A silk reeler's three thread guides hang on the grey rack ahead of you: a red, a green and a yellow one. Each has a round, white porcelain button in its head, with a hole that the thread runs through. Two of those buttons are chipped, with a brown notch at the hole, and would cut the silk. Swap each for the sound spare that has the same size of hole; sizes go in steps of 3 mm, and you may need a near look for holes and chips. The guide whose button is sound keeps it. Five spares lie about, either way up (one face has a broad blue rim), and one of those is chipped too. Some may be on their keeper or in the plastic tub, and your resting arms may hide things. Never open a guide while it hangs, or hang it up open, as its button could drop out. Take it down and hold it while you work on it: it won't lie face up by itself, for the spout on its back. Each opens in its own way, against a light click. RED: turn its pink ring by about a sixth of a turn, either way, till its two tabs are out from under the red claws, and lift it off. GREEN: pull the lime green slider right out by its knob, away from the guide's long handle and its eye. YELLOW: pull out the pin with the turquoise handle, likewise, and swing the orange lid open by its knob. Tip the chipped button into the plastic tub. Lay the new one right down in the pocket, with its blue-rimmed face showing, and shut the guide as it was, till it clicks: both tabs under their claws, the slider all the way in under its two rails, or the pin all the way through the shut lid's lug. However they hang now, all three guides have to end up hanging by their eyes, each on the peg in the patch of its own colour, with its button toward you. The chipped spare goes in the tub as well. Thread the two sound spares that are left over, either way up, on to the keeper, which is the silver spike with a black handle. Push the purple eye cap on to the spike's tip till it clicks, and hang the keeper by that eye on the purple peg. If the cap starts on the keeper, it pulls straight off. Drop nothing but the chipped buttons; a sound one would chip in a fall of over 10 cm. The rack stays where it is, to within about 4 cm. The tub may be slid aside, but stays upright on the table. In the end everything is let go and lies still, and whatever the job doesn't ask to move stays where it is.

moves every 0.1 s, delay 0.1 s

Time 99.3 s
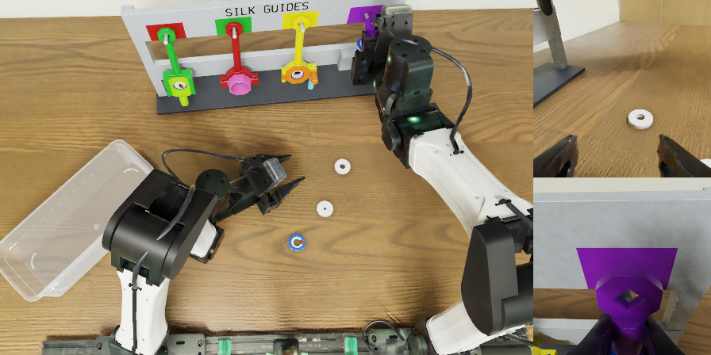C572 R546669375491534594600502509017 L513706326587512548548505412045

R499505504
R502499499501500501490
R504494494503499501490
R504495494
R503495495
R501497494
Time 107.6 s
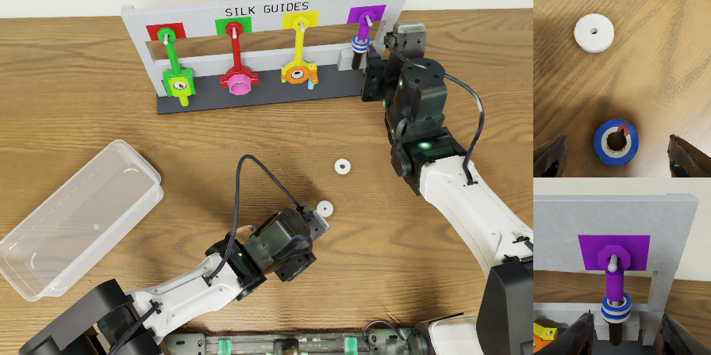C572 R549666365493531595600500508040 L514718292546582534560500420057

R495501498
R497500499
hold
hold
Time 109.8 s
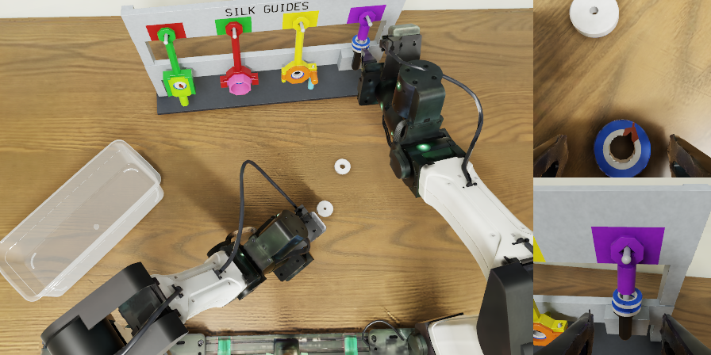C572 R547666365490532594599500510040 L513725293546582535560500420057

hold
hold
L501500500500499499460
L501500500500499499460
L500500500500499500464
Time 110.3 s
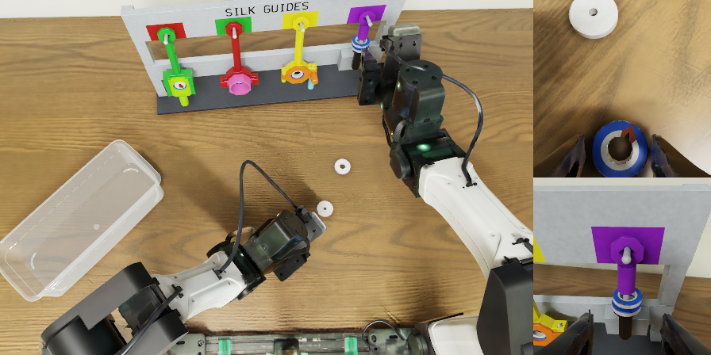C572 R547666365490532594599500510040 L513724293546581535560500420033

L500500499500499500468
L500500500500499500468
L500500500500499500468
L500491500
L500482500
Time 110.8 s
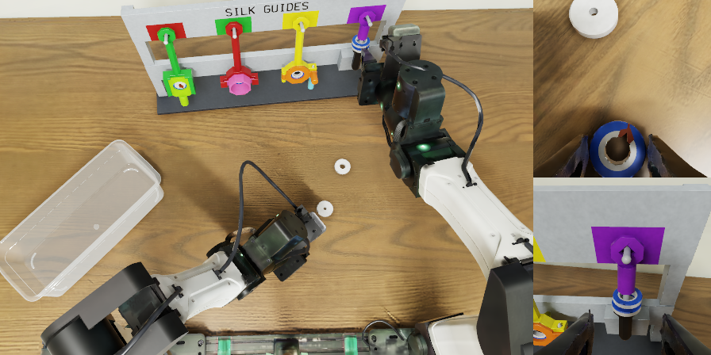C572 R547666365490532594599500510040 L513724292546582535560500420033

L490464504500496500490
L484447512502492497490
L470438526505484494490
L459440532507478494490
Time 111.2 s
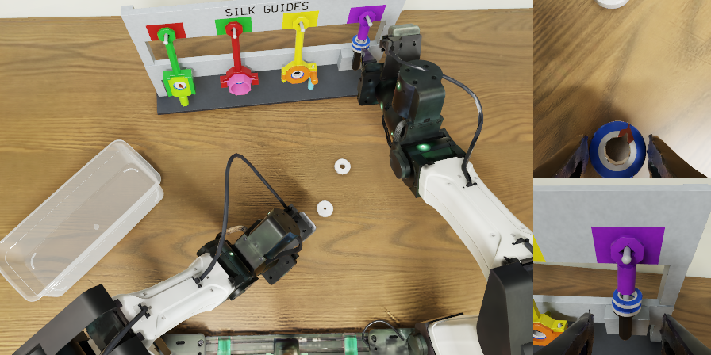C572 R547666365490532594599500510040 L504715292540585534566499425033

L446450532506475496490
L441455533505473496490
L438459534506472497490
L436461533506473498490
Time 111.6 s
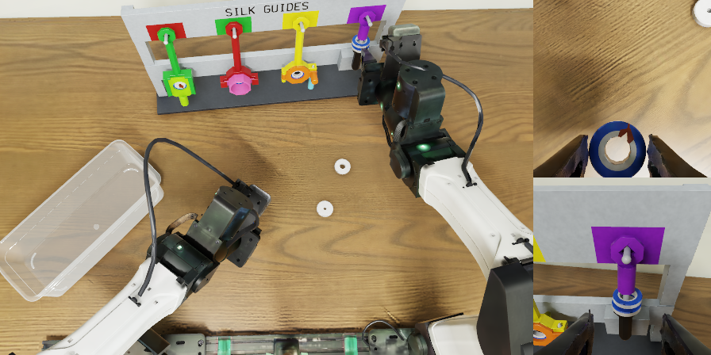C572 R547666365490532594599500510040 L483705300528585545586499449033

L434464532506473498490
L433466532506474499490
L432470530506475500490
L432473529505476500490
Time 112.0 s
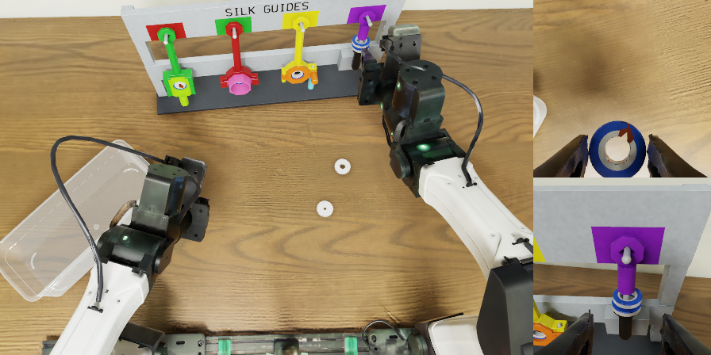C572 R547666365490532594599500510040 L458698309510584554598499482033

L434479527504477500490
L436485526503478500490
L446489523503482501490
L454488522504485501490
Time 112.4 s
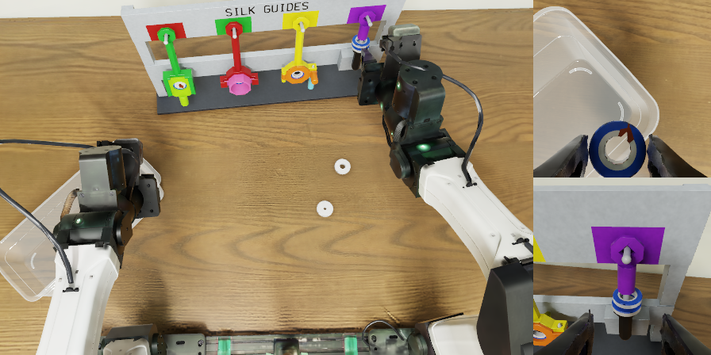C572 R547666365490532594599500510040 L436696315494584554599500512033

L468488518504490501490
L477487515504493501490
L487486512504497502490
L492485510504498502490
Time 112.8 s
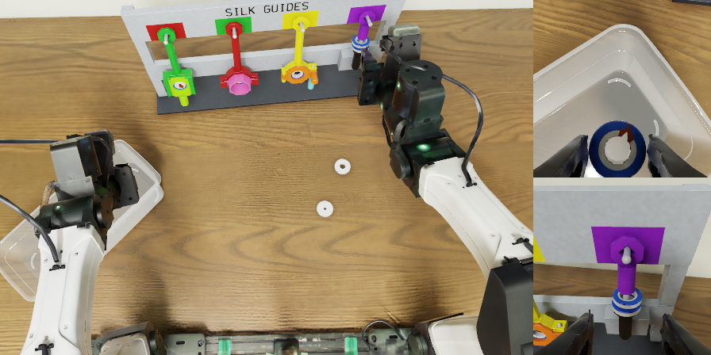C572 R547666365490532594599500510040 L428697318489584553598500521033

L495486509505499502490
L495486509504499501490
L496487508504499501490
L496487507504499501490
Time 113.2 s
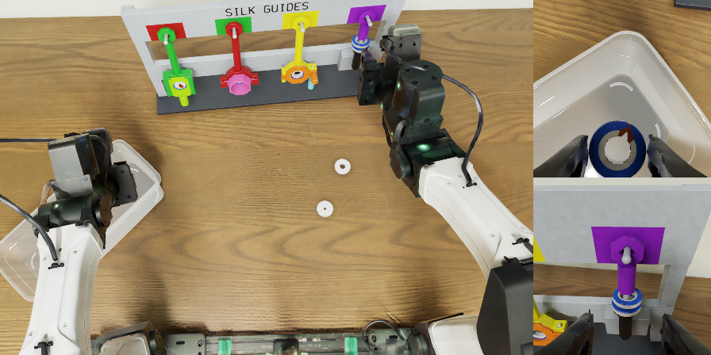C572 R547666365490532594599500510040 L427696319489583554598500521033

L497490505503500501490
L497493504
L499495502
L500497501
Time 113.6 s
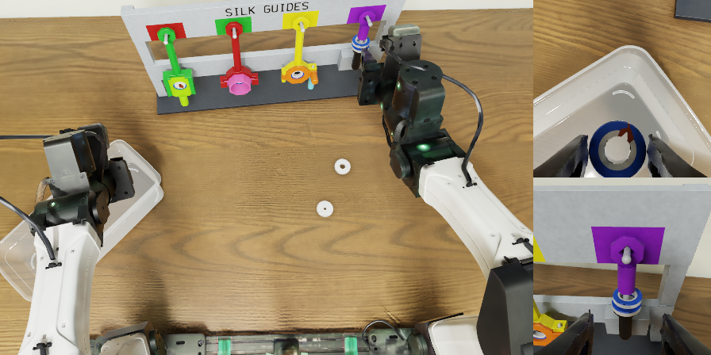C572 R547666365490532594599500510040 L427694320488582556598500522033

L500498501
L500498501
L500498501
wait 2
R510498493497502500500 L500499500500500500526
R519495485494503500500 L500499500500500500526
R536485470490505500500 L511498501500503500521
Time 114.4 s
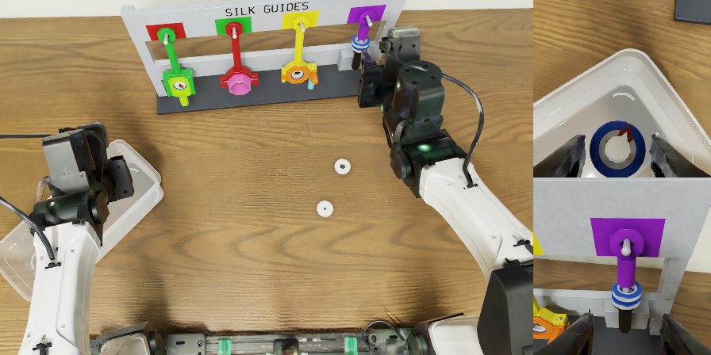C572 R548668362491538592599500510040 L427694321488582556598500522056

R550477459488507500500 L522498502500507500500
R551471461490507500500 L545497504500514500500
R543468469493506500500 L564496505499520500500
R529473481496503500500 L575498505499523500500
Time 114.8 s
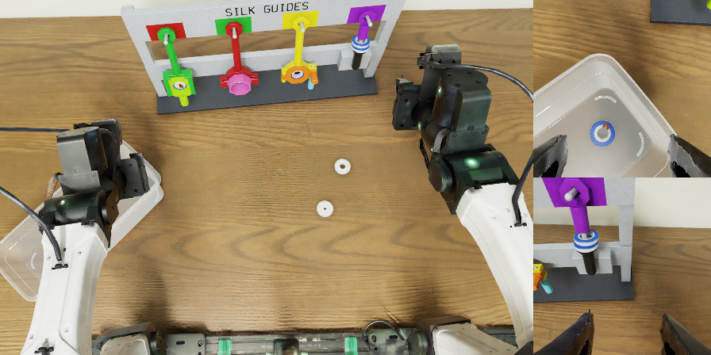C572 R564664346499555584600500501040 L439692323496581558600500507057

R520480489498501500500 L578500505499524500500
R511486497 L578506505498523500500
R507489501 L578511506497523500500
R505490503 L578515506497523500500
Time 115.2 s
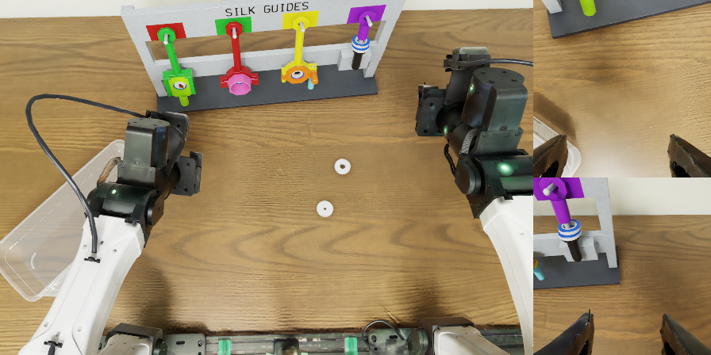C572 R568662343500558581600500500040 L465691325514581558597500477057

R505490503 L578516505497523501500
R505490503 L579519504497524501500
R505490503 L579520503498525501500
R504492503 L579523502498526501500
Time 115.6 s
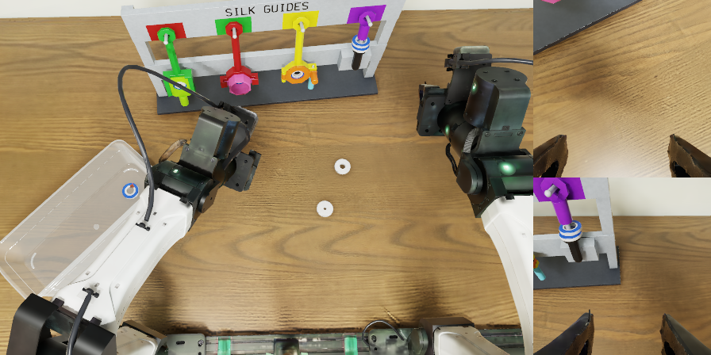C572 R568660343500557582600500500040 L491694329528580553588501453057

R502496502 L580525501497527501500
R501499501 L580528500497528501500
L580531499497529501500
L577534497498528501500
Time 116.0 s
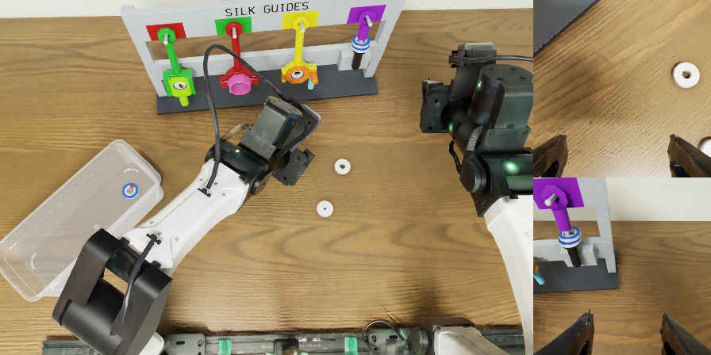C572 R569659343500556583600500500040 L517700333541581543572501430057

L575536496498527501500
L557539493497522501500
L541542492497517501500
L522539491497511501500
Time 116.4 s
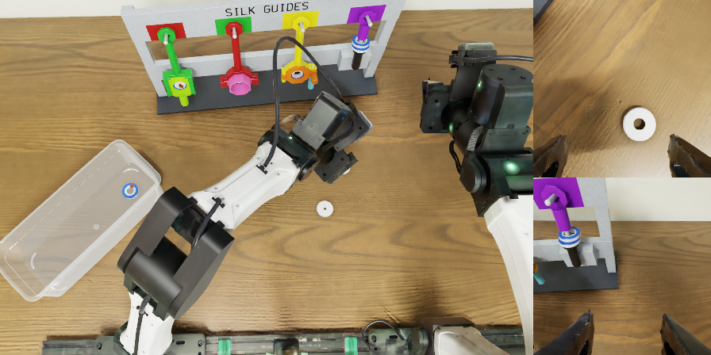C572 R569659343500556583600500500040 L536709335549580534555502416057

L512533490497507501500
L507524488497505501500
L505519487496504502500
L503520485495503503500
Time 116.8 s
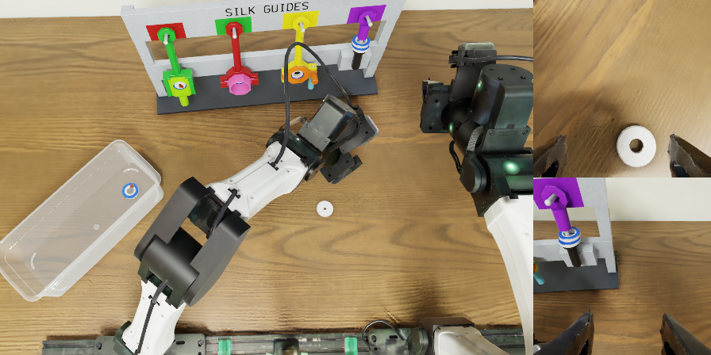C572 R569659343500556583600500500040 L538713336551579534552503414057

L503520485495503503500
L502521485495503503500
L502520486495503503500
L501518488495502502500
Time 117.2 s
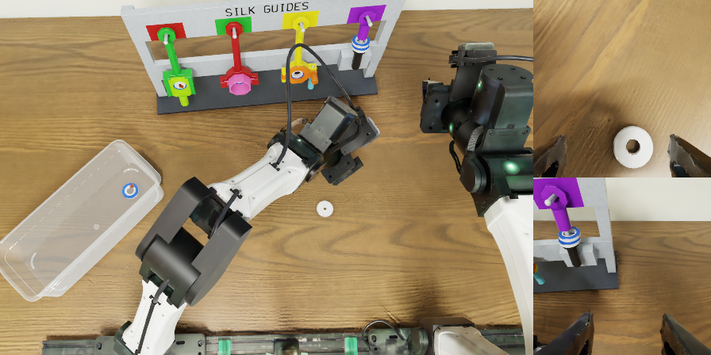C572 R569659343500556583600500500040 L539715335551580532550502414057

L499512491496501501500
L498507494
L498505496
L498503498
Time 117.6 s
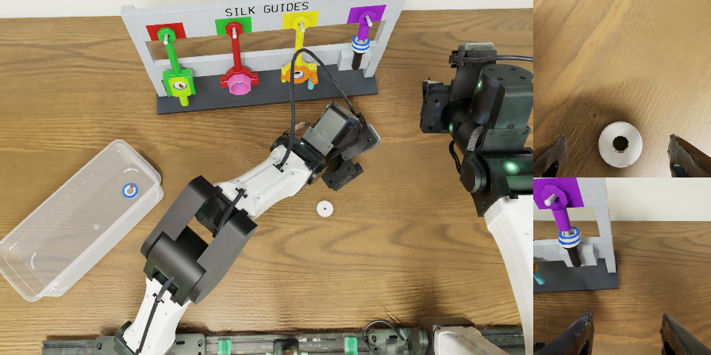C572 R569659343500556583600500500040 L539717333551581529549500413057

L499502499
L499502499
hold
hold
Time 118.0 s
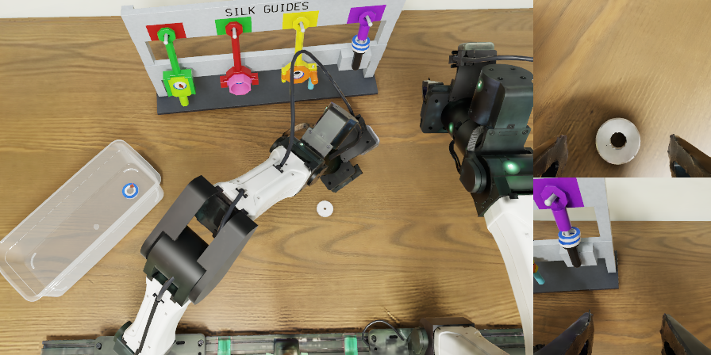C572 R569659343500556583600500500040 L539718332550582528549500413057

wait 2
L500504501
L500508501
L500513502
L500516502
L500515502
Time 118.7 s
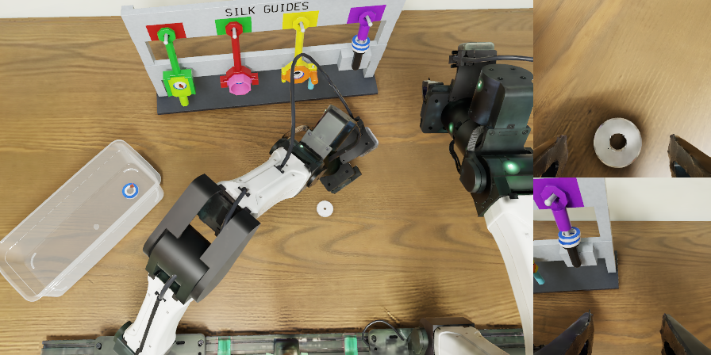C572 R569659343500556583600500500040 L539721333550582528549500413057

L500513502
L500507502
L500502502
L500499502
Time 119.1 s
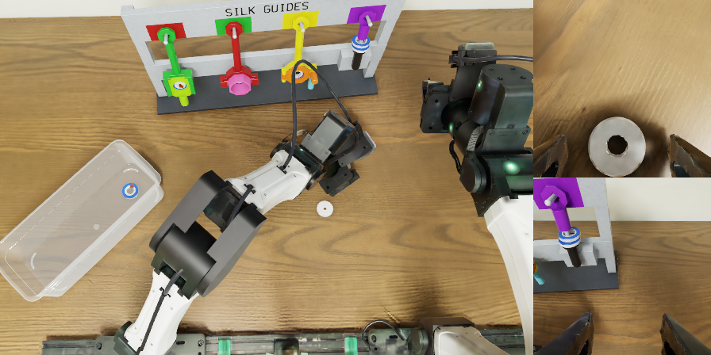C572 R569659343500556583600500500040 L539725332550582528549500413057

L500499502
L500499502
L501498502
L500499502
L500499502
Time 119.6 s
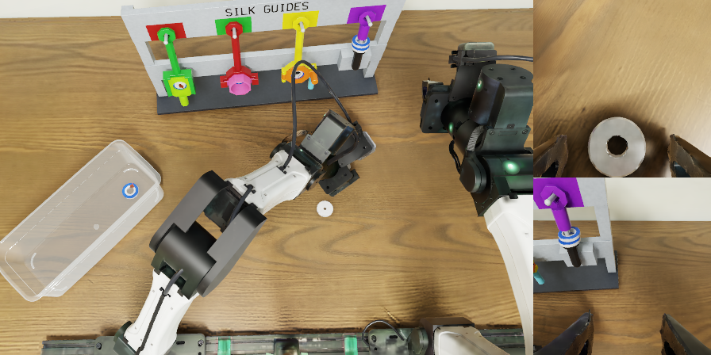C572 R569659343500557582600500500040 L539725333550582528549500413057

L500499502
hold
hold
R496503499496502504500 L500499501501500500460
R492506498492504508500 L500499501501500500460
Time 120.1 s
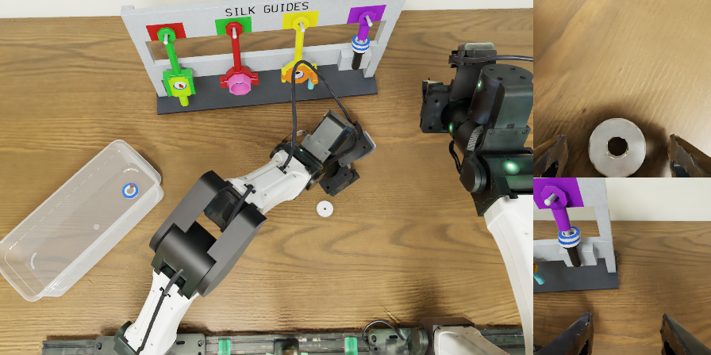C572 R569659344500557582600500500040 L539725333550582528549500413047

R486515495483508518507 L500490500500500500464
R482520493476513526507 L499481500500500500468
R476525492470517535507 L495466501496494491468
R471525492468521540500 L493449502492487482468
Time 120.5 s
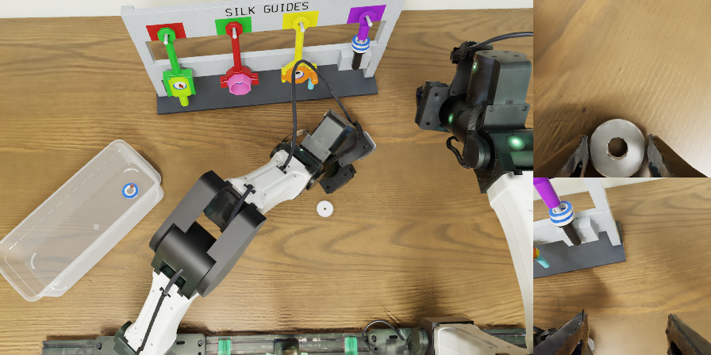C572 R567666341496577564597518485048 L539724332550582527550498413033

R468526492466523544500 L489445502485479470490
R466526491464524545500 L486446504480472461490
R467525490463524546506 L482455499474469457490
R466524490462524546506 L481464492469469457490
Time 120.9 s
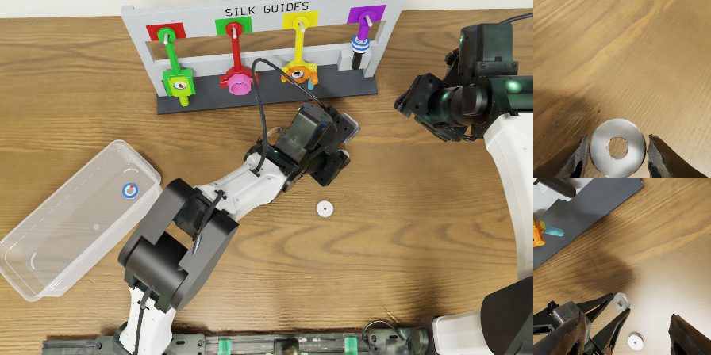C572 R559676338472591532577541451052 L535711334569564534564468430033

R464523489462524547505 L482466490466470456490
R463521489461524547500 L482464492466470455490
R463519488460524547500 L483466494467472458490
R463517489460524547500 L483470495468474461490
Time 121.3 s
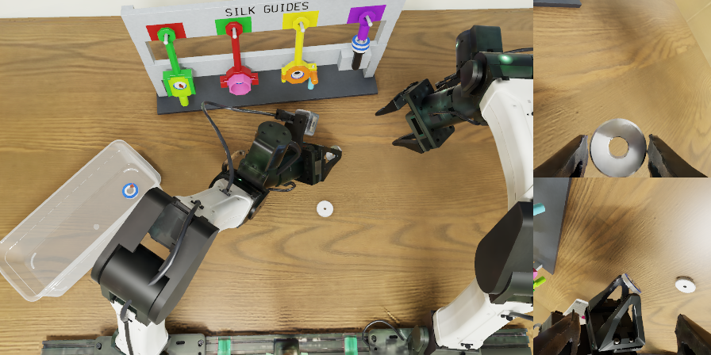C572 R551687335439579507541539418057 L530702331582538543554425463033

R465515488461522544500 L486475497472478468490
R467516484460521543500 L486478501477480473490
R465515486466517536500 L489480504484483480490
R463512488472514530500 L491481505489486485490
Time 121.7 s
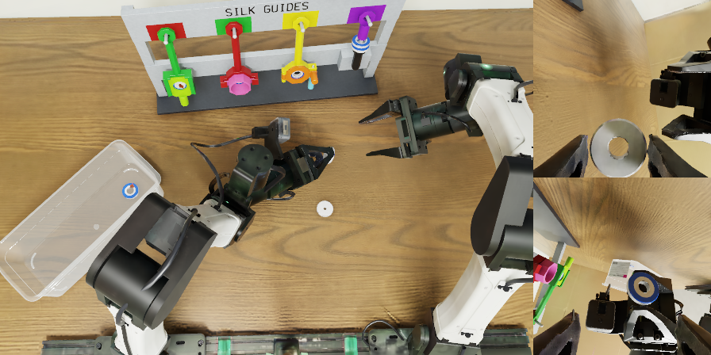C572 R543694333414551499510516402057 L527698330582525551533406493033

R466506491481509521500 L493483505494491491490
R469503489485504514500 L497483504498494494490
R477501488488502509500 L498484503501496496490
R485500488490501507500 L499484502502497498490
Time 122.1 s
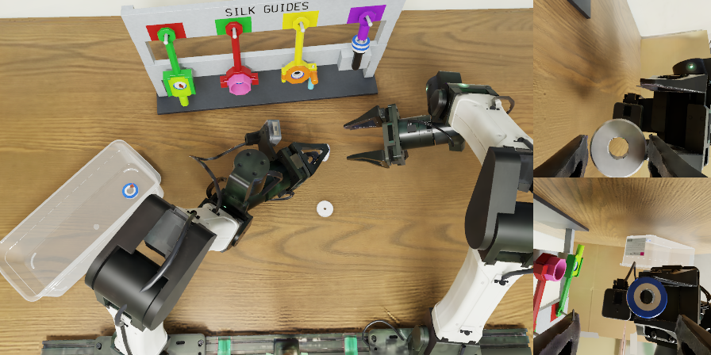C572 R536696334408538502501508400057 L525697331580524554528404502033

R490500488491500505500 L499485502503498498490
R491499489494500504500 L499485501504498499490
R492500490495499504500 L499489501503498499490
R492500489494499504500 L500494500
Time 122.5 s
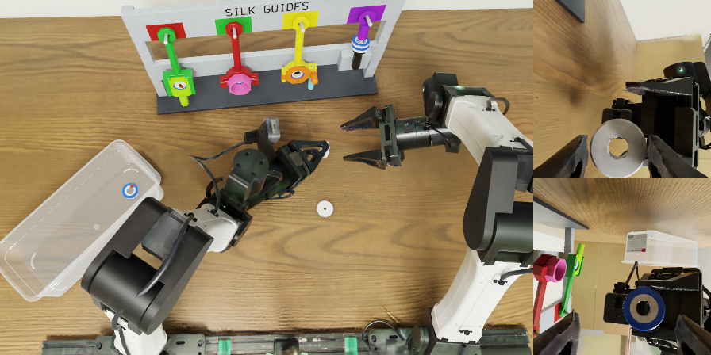C572 R535696333407537502500505400057 L525694331580522556526404501033

R493500491497499503500 L500498500
R495501493497499502500
R498500496
hold
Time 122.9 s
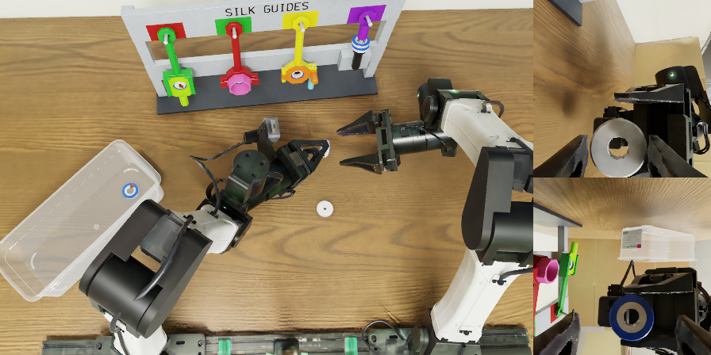C572 R534696331406534500501501400057 L525694331579522557526404501033

hold
hold
hold
hold
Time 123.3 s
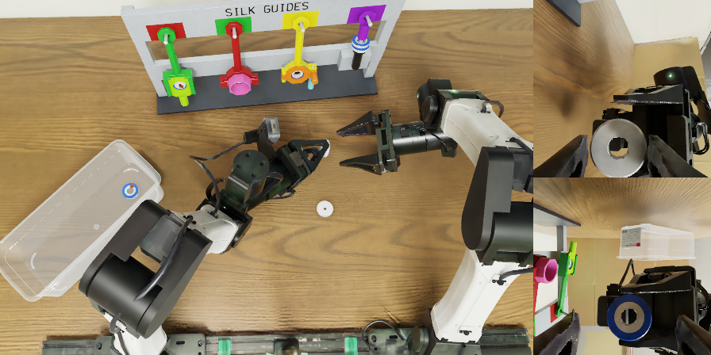C572 R533696331406534499501500400057 L525694331579522557526403501033

R494499501
R488499501501501499500
R484498499
R484493495497502499500
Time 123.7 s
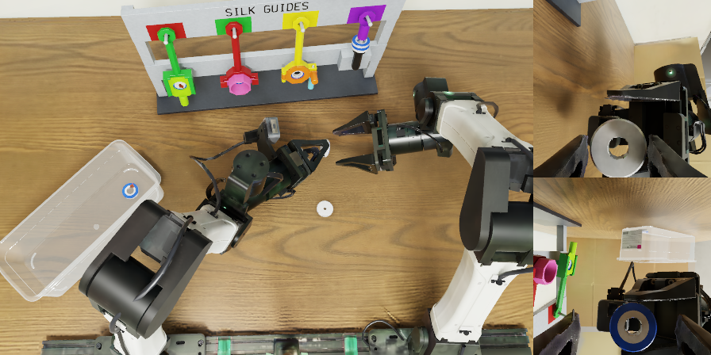C572 R530698331406535499502503400057 L525694331579522557526403501033

R491489497497503499500
R496490499498502500500
R500493499
R500494500
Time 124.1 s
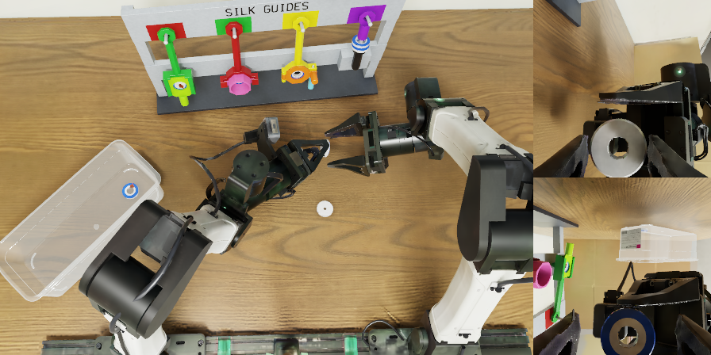C572 R528697331406535500501500400057 L525694331579522557526403500033

R500494500
R500494500
R500495500
R500495500
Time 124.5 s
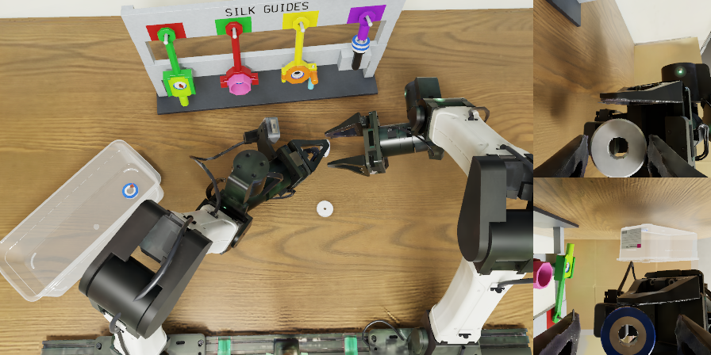C572 R528696331406535500500500400057 L525694331579522557526403500033

R500498500
hold
hold
hold
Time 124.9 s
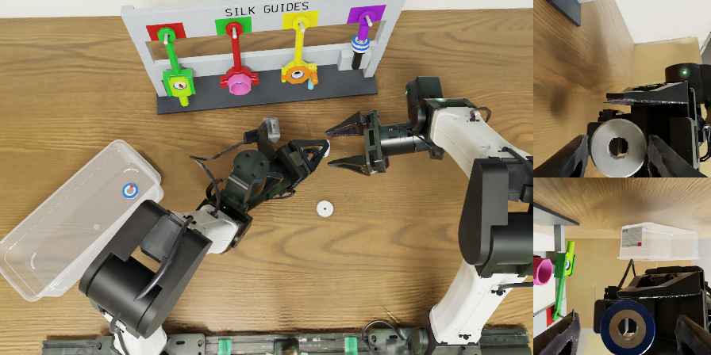C572 R528695330406535500500500400057 L525694331579522557526403500033

hold
R500500500500500500460
R500500500500500500460
R500500500500500500464
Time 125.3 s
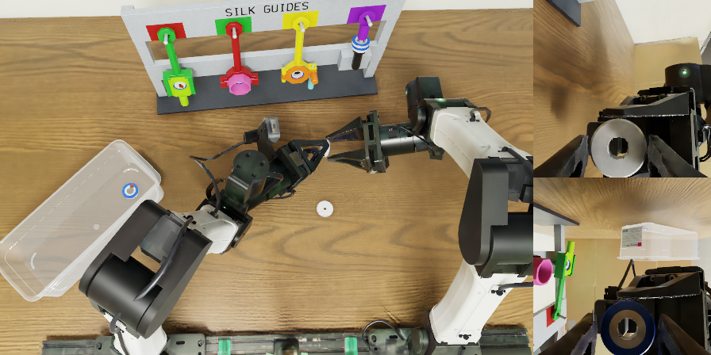C572 R528696331406535500500500400034 L525694331579522557526403500033

R500500500500500500468
R500500500500500500468
R500500500500500500468
L500500501500500500526
L500500501500500500526
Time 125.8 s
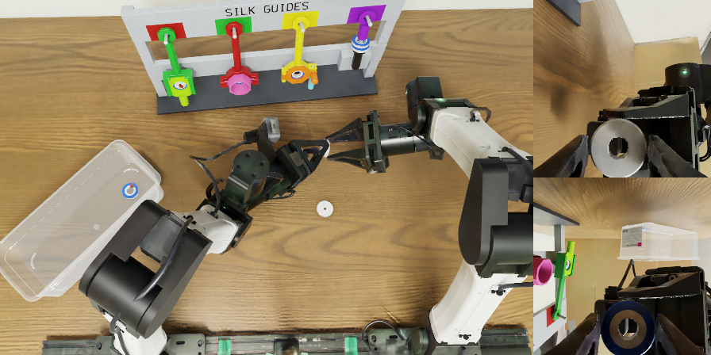C572 R528696331406535500500500400032 L525694331579522557526403501036

L500500501500500500521
hold
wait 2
L492498499
L484496498
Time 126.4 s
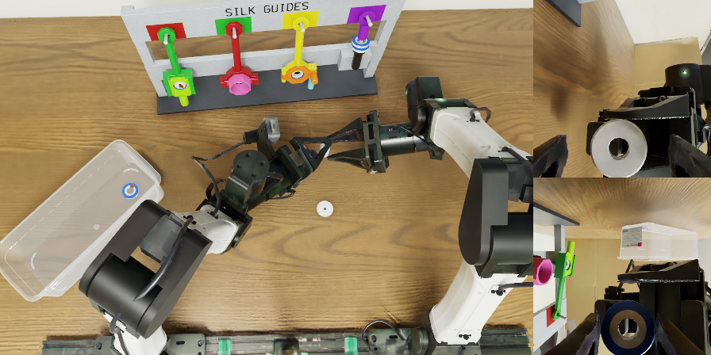C572 R528696331406535500500500400032 L525694331579522557526403501057

L475494493
L467495492
R504501500504498496490 L473498491
R507503500507496493490 L481501492
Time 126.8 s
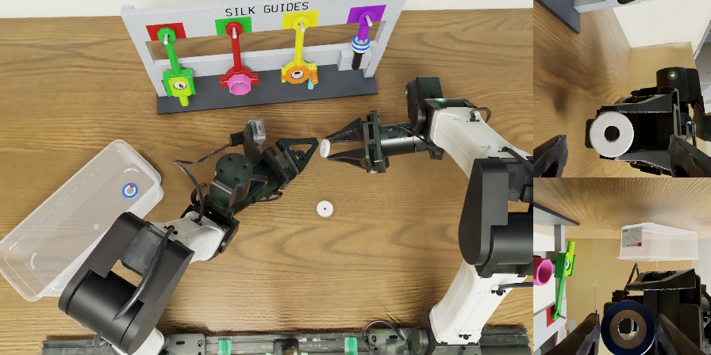C572 R528696330406535500500500400032 L516690329578520559525403500057

R514507500517489485490 L490504494499502502500
R520509504527483478490 L494505497
R524514507537476471490 L496506498
R527519505542471466490 L496506498
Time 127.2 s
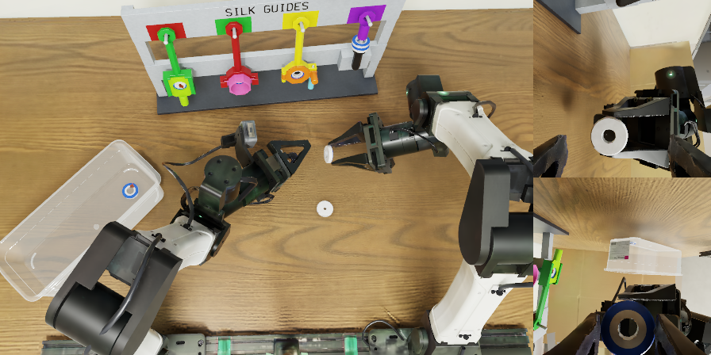C572 R531697328413549495514514402032 L515689328579520558525403500057

R531520503544468463490 L496506499
R533518503544466461490 L496506499
R535519502543466460490 L497504499
R537523499541467459490 L498503499
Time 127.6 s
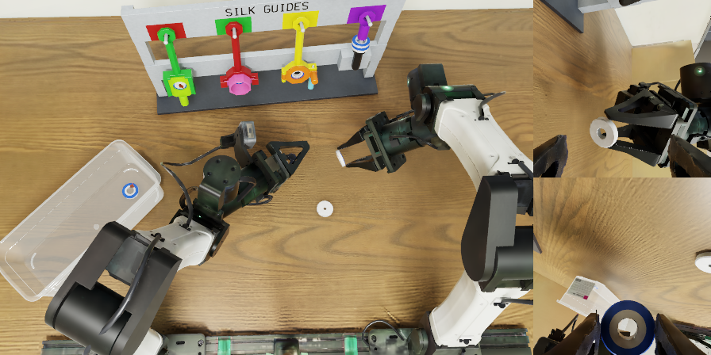C572 R538701329436577502550544426032 L514690328579521558526403500057

R538525496538468458490 L499502500
R539524497536469458490
R540522498535470457490
R540520498535471457490
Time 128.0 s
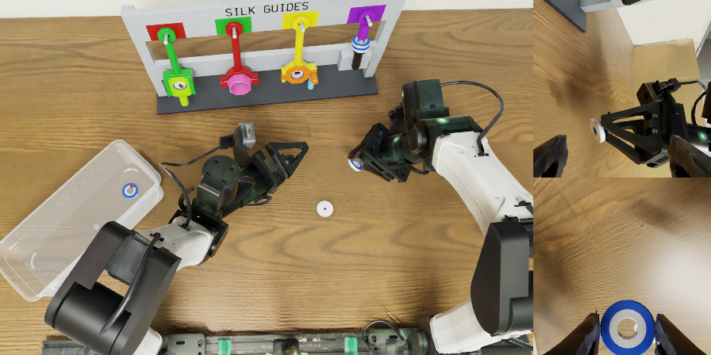C572 R546707328463590525584544467032 L514691327579522557526403500057

R539519497532473458490
R537517496529475460490
R533522496522480465490
R528527496516484470490
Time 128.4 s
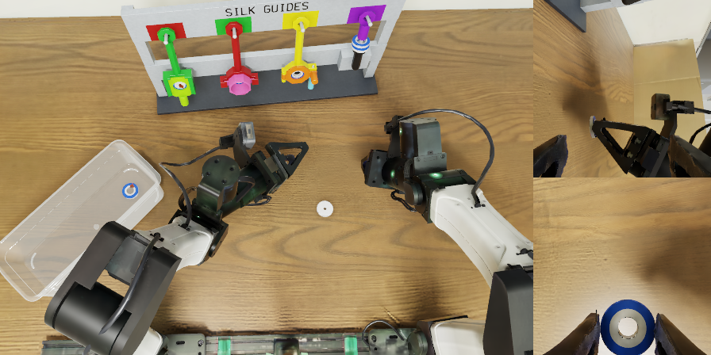C572 R554712328483583553598519502032 L514691327579522557526403500057

R521530496507490478490
R515531496501495485490
R510529497498498490490
R509526496496500492490
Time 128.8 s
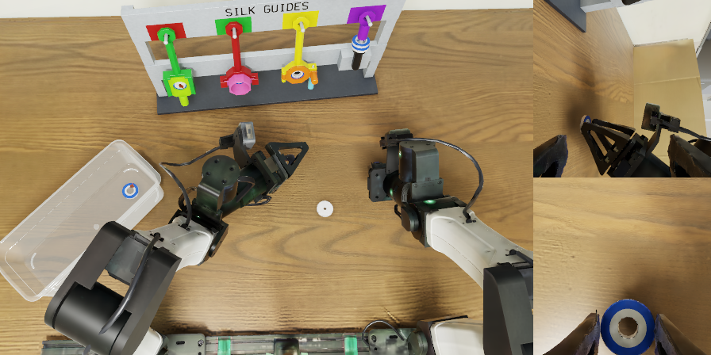C572 R557718328489579560599505512032 L514691327579522557526403500057

R508518497496500494490
R507513498497501495490
R507510499498501495490
R507510498498501495490
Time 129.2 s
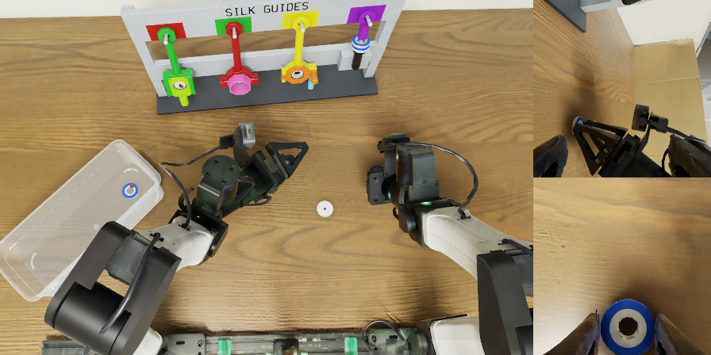C572 R557720328490580560599504513032 L514691327579522557526403500057

R507511498497501495490
R507511498497501495490
R505508499498501496490
R503503500
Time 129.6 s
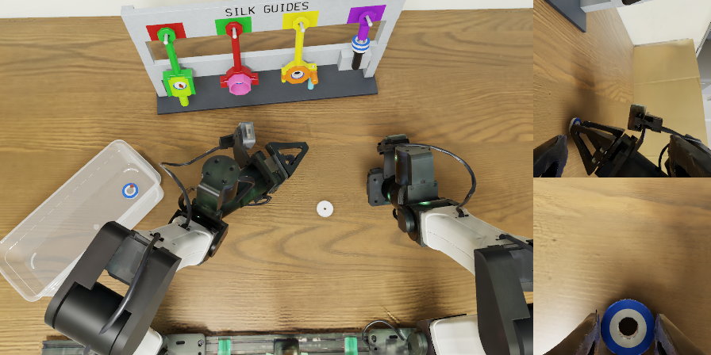C572 R558723327492581558599501512032 L514691327579522557526403500057

R502501501
hold
hold
hold
